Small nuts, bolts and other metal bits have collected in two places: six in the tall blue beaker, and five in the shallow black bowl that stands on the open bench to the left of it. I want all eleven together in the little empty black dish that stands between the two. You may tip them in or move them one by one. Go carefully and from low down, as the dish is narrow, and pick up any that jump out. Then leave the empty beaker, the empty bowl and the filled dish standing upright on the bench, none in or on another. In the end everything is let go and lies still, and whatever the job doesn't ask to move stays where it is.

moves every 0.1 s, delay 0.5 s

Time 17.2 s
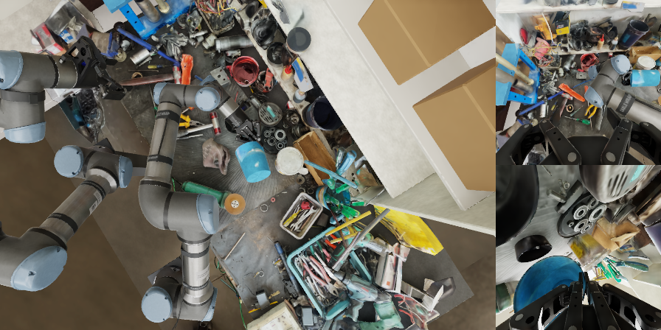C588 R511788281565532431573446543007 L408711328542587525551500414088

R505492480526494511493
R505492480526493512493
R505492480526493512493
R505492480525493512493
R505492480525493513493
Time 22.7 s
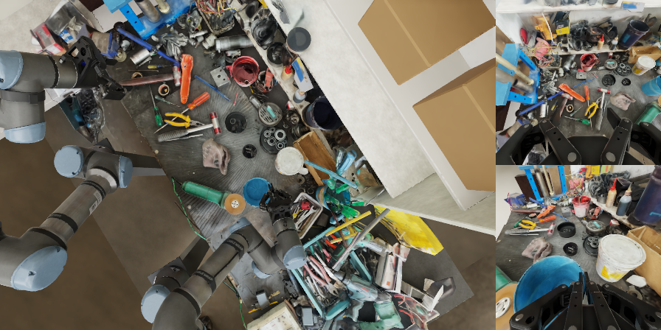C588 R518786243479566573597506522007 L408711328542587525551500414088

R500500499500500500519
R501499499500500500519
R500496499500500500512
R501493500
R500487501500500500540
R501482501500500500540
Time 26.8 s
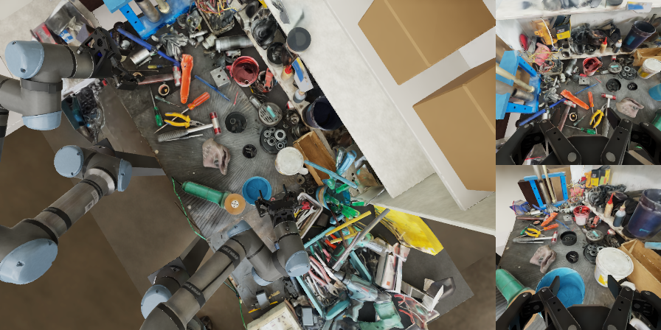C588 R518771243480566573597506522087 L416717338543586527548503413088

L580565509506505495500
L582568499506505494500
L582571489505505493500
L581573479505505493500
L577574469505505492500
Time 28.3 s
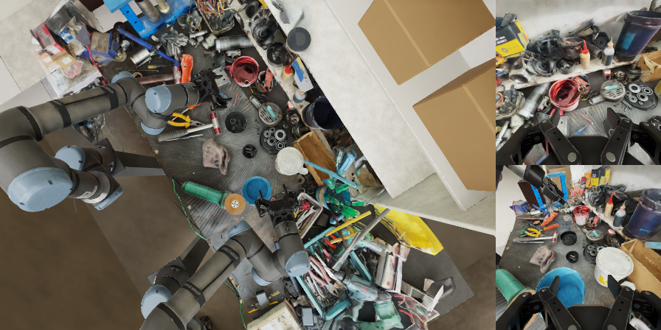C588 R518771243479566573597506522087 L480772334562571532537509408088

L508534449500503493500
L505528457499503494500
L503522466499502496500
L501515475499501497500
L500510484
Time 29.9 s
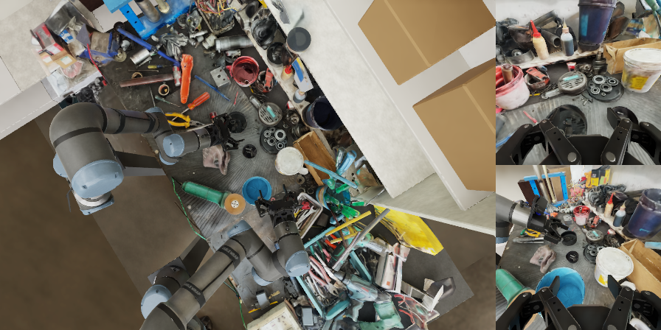C588 R518771243480566573597506522087 L490797301575560527531504405088

L500511499500500500464
L500511499500500500479
L500511500500500500479
L501509500500500500486
L501508500
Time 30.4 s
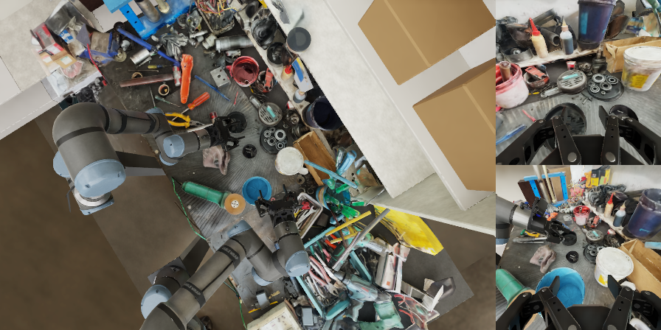C588 R518771243480566573597506522087 L490799300575560527531504405055

L501507500
L501507501
L501507501
L501506501
L501505501
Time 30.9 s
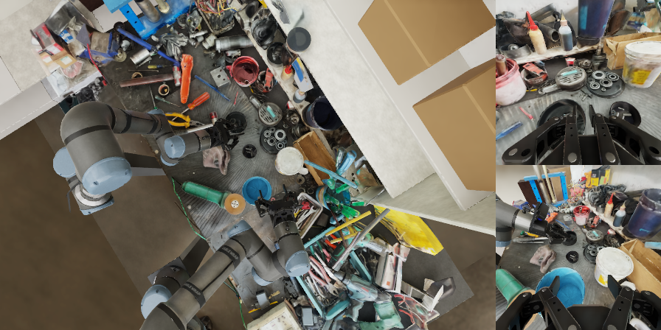C588 R518771243480566573597506522087 L490802300575560527531504405026

L501504501
L501504501
L501504501
L501504501
L501503501
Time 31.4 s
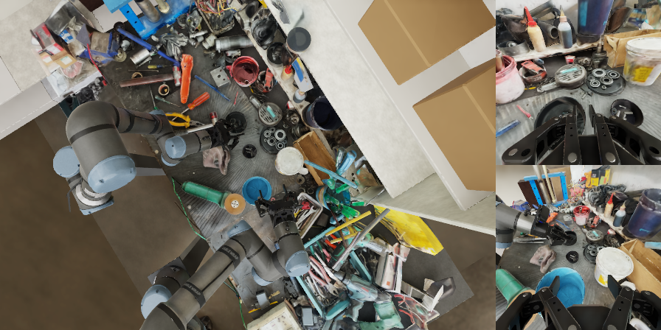C588 R518771243480566573597506522087 L490804300575560527531504405026

L501503501
L501503501
L501503501
L501502500
L501503500
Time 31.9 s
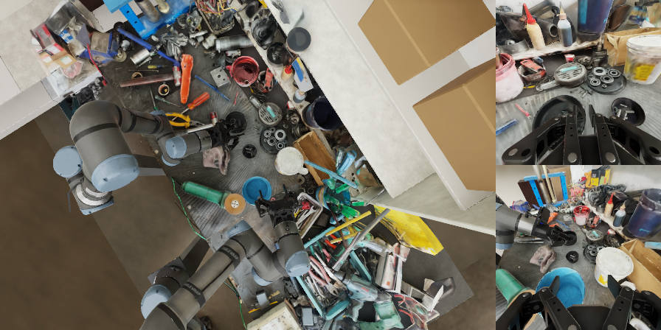C588 R518771243480566573597506522087 L490806300575560527531504405026

L501503501
L501503501
L501503501
L501502501
L501501501501500500474
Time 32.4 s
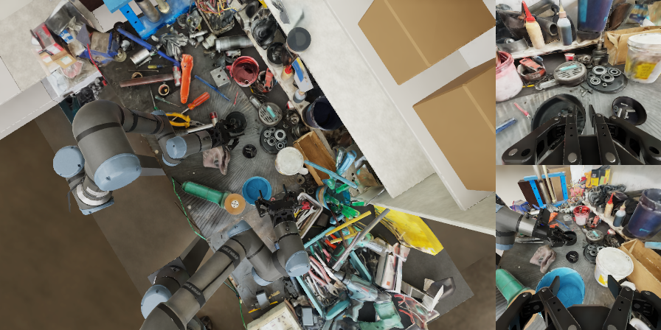C588 R518771243480566573597506522087 L490807300575560527531504405026

L501500501501500500474
L501499501501500500474
hold
L500499500500501500485
L500499500500501500495
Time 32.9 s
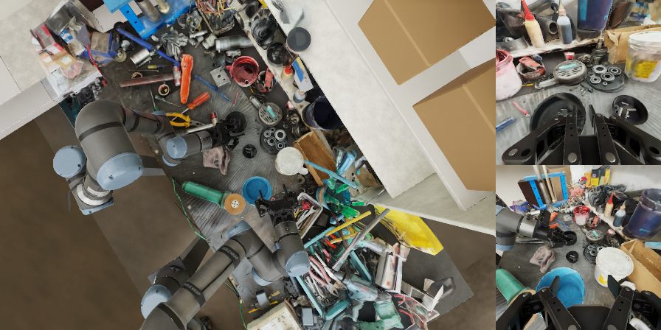C588 R518771243480566573597506522087 L490808300575560527531504405026

L500500500500500500495
L500500500500500500495
hold
hold
L500497500
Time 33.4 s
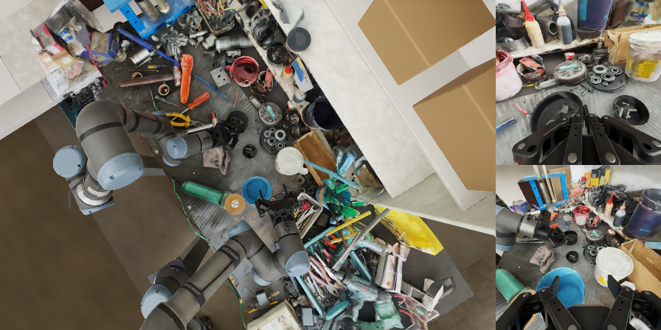C588 R518771243480566573597506522087 L490808300575560528531505405006

L500495500
L501490499498497502495
L502487498497495504495
L504485495495489508495
L506484494493484511495
L508485492491480514495
L509486491489477515495
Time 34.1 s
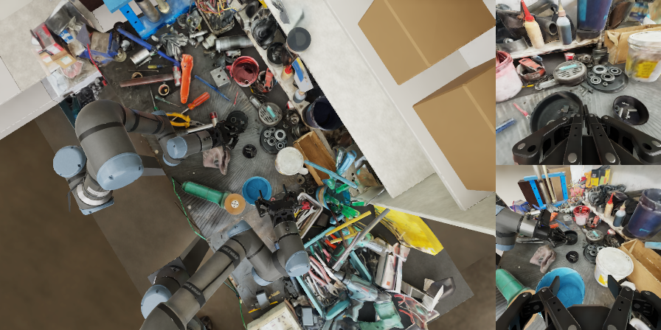C588 R518771243480566573597506522087 L490808300575560528531505405006

L509487490488475516495
L510488489487474516495
L510489489486474515495
L510489489485474515495
L510489488484474514495
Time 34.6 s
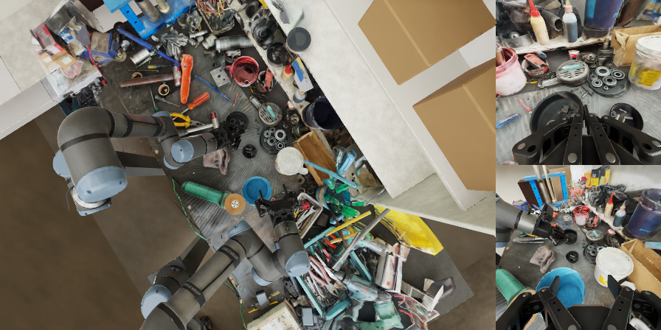C588 R518771243480566573597506522087 L492804299565568532542502409006

L510489488483474513495
L509489488482474512495
L510489488482474511495
L510489488481474510495
L510490487480473509495
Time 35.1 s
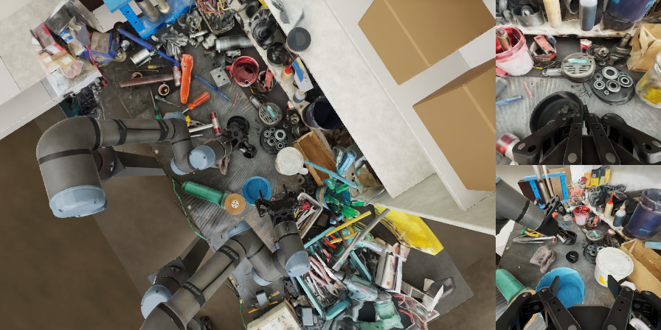C588 R518771243480566573597506522087 L495801296543583536564499424006

L510490487480473508495
L510492487479473507495
L511492488479473506495
L511492488478474504495
L512492488478474503495
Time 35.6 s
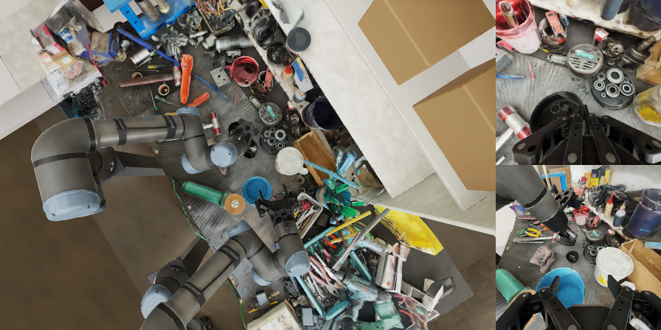C588 R518771243480566573597506522087 L498798292523593528583496444006

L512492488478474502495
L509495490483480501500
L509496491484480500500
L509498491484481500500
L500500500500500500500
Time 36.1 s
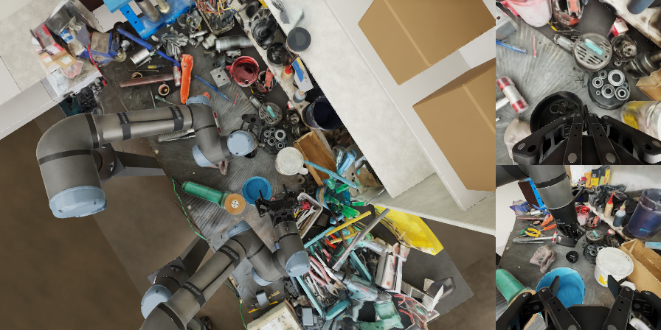C588 R518771243480566573597506522087 L501795288511599512595493471004

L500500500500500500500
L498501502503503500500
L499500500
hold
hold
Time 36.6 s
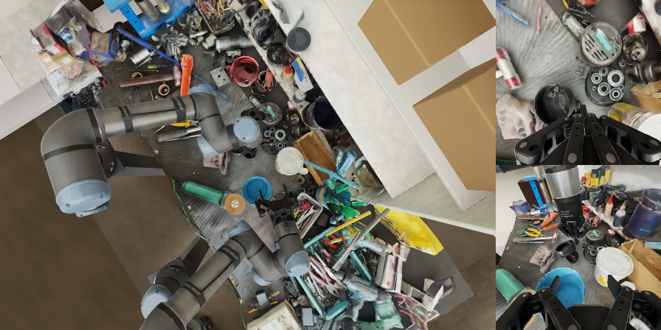C588 R518771243480566573597506522087 L504794285509599496599491494000

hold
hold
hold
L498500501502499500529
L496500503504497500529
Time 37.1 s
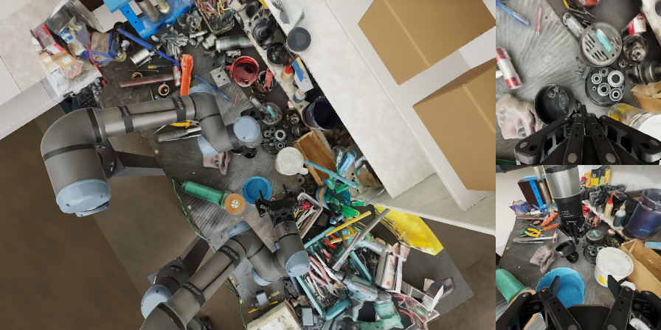C588 R518771243480566573597506522087 L503794286509600497599491493000

L492500507508494499529
L488499510512491498529
L485499512517487498518
L483499513521484497500
L483499514524482497500
L483500514525480497500
L485500513526480497500
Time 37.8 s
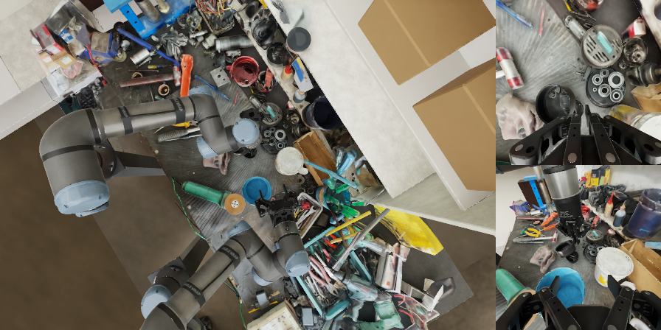C588 R518771243480566573597506522087 L503793286509600500599491495019

L487501511527479496500
L489502510527479496500
L491505508527479497500
L493508506523482497500
L495510505520485498500
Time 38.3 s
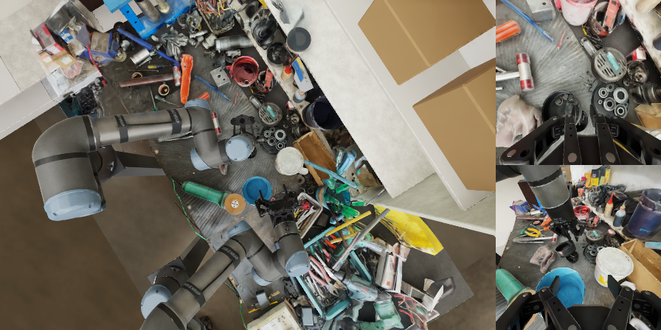C588 R518771243480566573597506522087 L498793290510597523599488508030

L498510503515489498500
L500510502510493499500
L502510501505496499500
L502510500503498500500
L503510499
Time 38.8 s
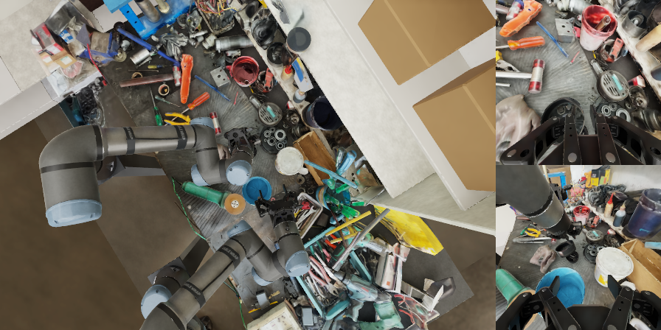C588 R518771243480566573597506522087 L494794293506586550595479525030

L503509499
L502507499
L502507500
L502506500
L503506500
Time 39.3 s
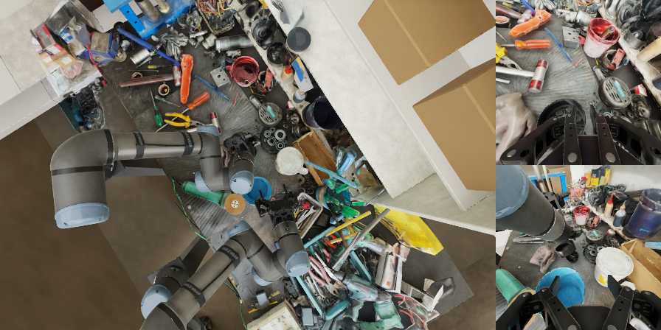C588 R518771243480566573597506522087 L494797294503581559592475529030

L503506499
L503506499
L503506499
L502505499
L502505500
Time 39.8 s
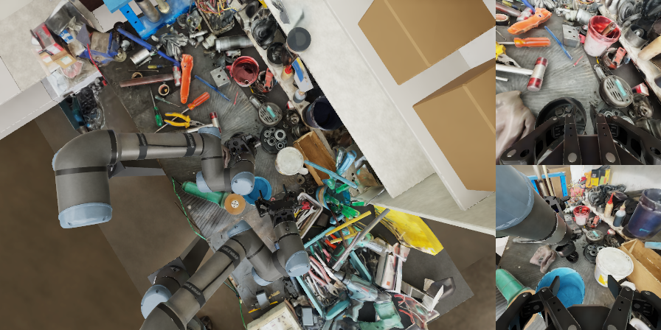C588 R518771243480566573597506522087 L494799293502580560592475530030

L502505500
L502504500
L502504500
L502504499
L502505499
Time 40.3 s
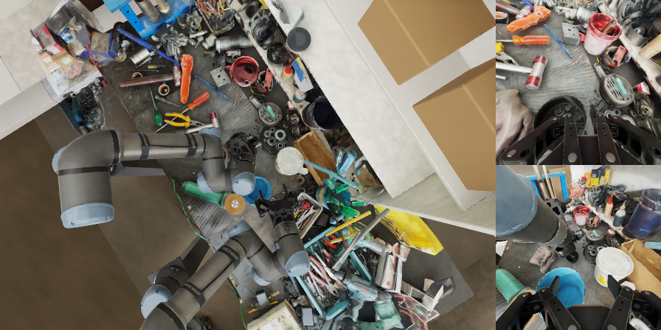C588 R518771243480566573597506522087 L495800293502580560592475530030

L502505499
L502505500
L502504500500500500471
L502503500500500500471
L502502500500500500471
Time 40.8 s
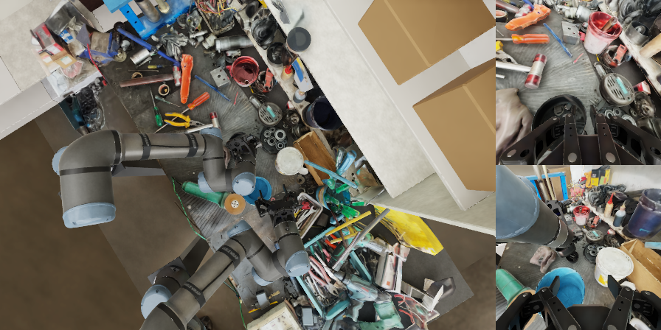C588 R518771243480566573597506522087 L495801293502580560592475530030

hold
L501501500500500500482
L500501500499500500495
L500501500499500500495
L500501500499500500494
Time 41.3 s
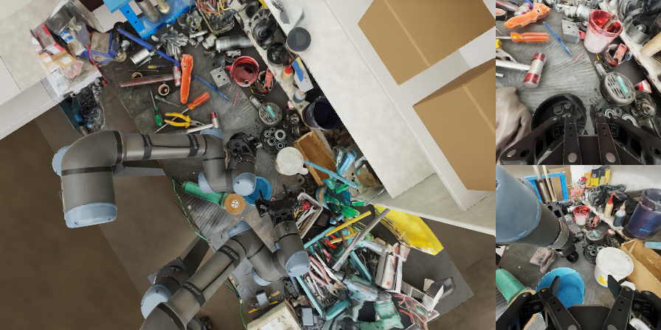C588 R518771243480566573597506522087 L496802293502580560592475530024

L500499500
L500496500
L500492499
L500487499498500500494
L502483497495500499495
L504480496491499498494
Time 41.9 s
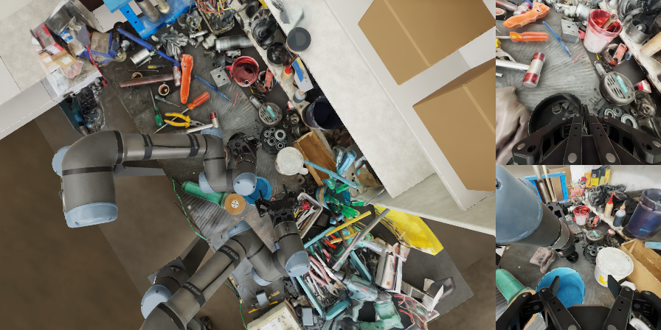C588 R518771243480566573597506522087 L496802293502580560592475530006

L507481494485499497494
L509482492481499496494
L511483490477499495494
L512484489475499494494
L513485488473499493494
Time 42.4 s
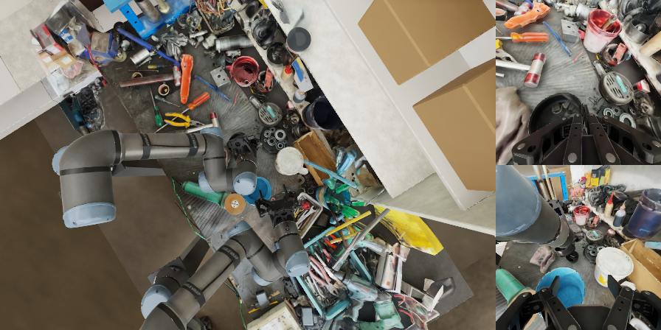C588 R518771243480566573597506522087 L496800292502582558592476530006

L513486488472500493494
L510488491478500494494
L510491490478501494494
L510493490478501494494
L509495492481501495494
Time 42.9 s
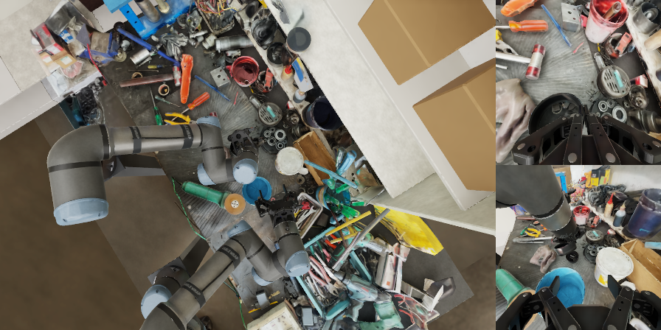C588 R518771243480566573597506522087 L499796289505591540591479536006

L509497492481501494494
L509498492482501494494
L509498492482501494494
L507499494486501495494
L506499494487501495494
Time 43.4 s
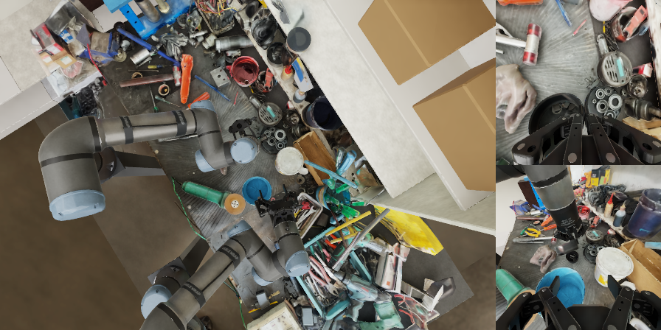C588 R518771243480566573597506522087 L502794286511598516590483540006

L506500494487501495494
L506500494488501495494
L505501494488502495494
L505502495489502496494
L503502496492501497494
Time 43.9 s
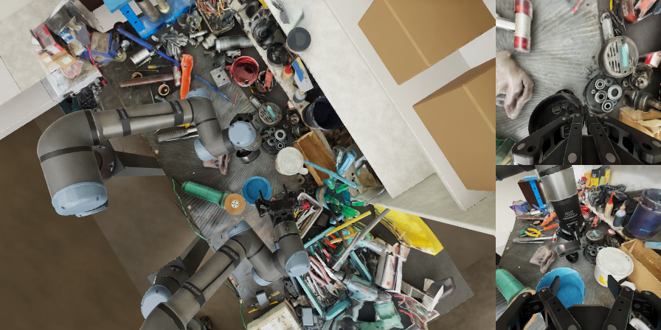C588 R518771243480566573597506522087 L505793284517599497590486542006

L503502497492501497494
L502502497493501497494
L502502497493501497494
L502502497494501497494
L502502497494501497494
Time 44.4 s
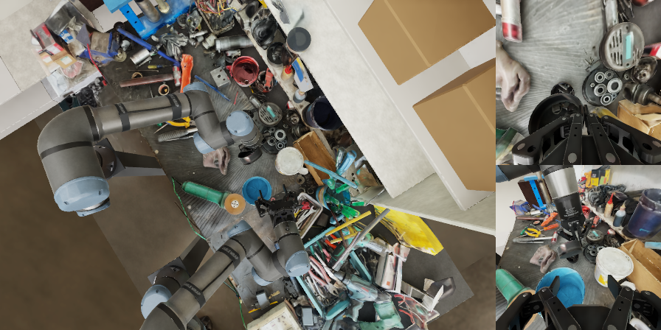C588 R518771243480566573597506522087 L507793282521597486589487543006

L502502497494501498494
L502502498494501498494
L502502498494501498494
L501502498495501498494
L501502498495500498494
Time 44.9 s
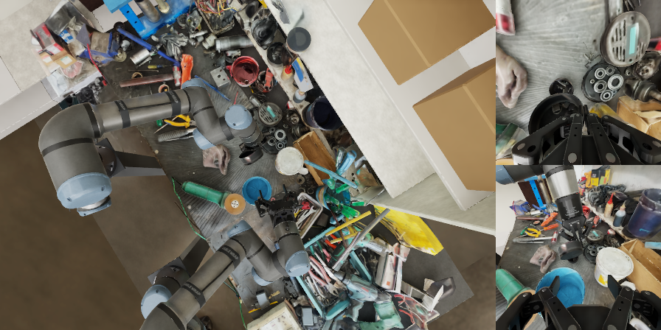C588 R518771243480566573597506522087 L508794281524594478589487543006

L501502498495500498494
L502503498495500498494
L502503498495501498494
L501503498496501498494
L500502498497501498494
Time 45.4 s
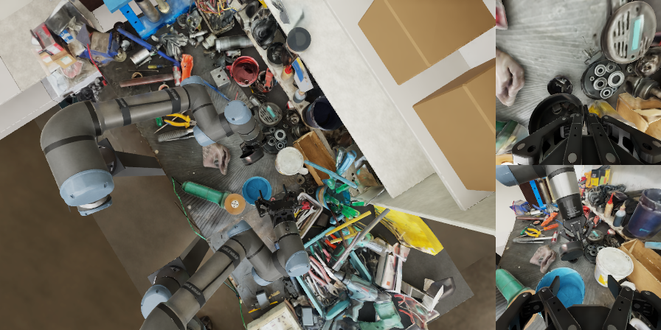C588 R518771243480566573597506522087 L509794280526592472590488543006

hold
hold
hold
hold
hold
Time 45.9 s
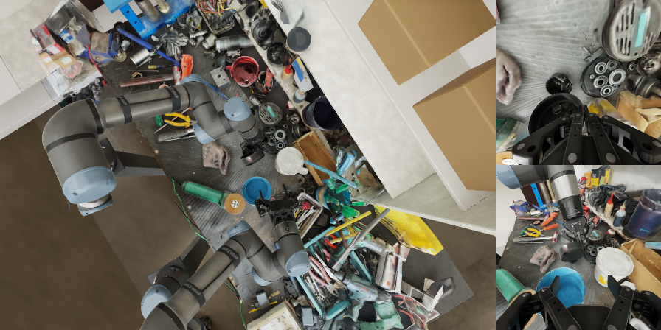C588 R518771243480566573597506522087 L510795279528590467590488543006

hold
hold
hold
hold
L500499500497500499494
